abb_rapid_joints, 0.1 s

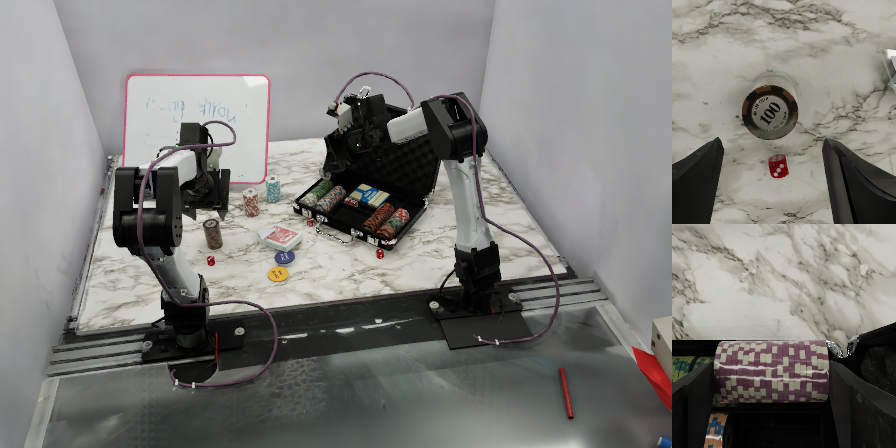R joints 19 116 78 5 -26 -16, 490 -70 96, 58 66 -48, 75 -66 -1, 66. L joints -9 70 49 -32 1 0, 291 258 111, 58 -11 -81, -17 -98 1, 61. Camera -797 143 928, 77 -13 -63, -17 -99 0
T_ROB_R: MoveAbsJ [19.2,115.7,77.6,5.3,-26.1,-16.4], vmax, fine, tool0;
T_ROB_R: g_MoveTo 66.3;
T_ROB_L: MoveAbsJ [-9.2,70.1,48.6,-31.7,1.2,0.3], vmax, fine, tool0;
T_ROB_L: g_MoveTo 60.7;

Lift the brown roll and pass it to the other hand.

T_ROB_R: MoveAbsJ [18.7,115.2,80.1,0.0,-25.2,-17.0], vmax, fine, tool0;
T_ROB_R: g_MoveTo 26.0;
T_ROB_L: MoveAbsJ [-8.8,73.0,45.9,-25.9,1.4,0.7], vmax, fine, tool0;
T_ROB_L: g_MoveTo 61.5;
